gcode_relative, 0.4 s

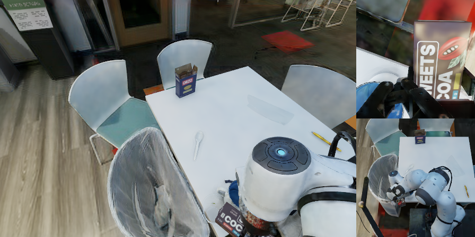R 257 348 124, -23 -8 -97, -36 93 0, 64. Camera 286 562 672, 59 -29 -76, -43 -90 2

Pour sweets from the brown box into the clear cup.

G91 G1 X0.8 Y0.3 Z1.2 A-0.1 B0.6 C0.1 S23.5
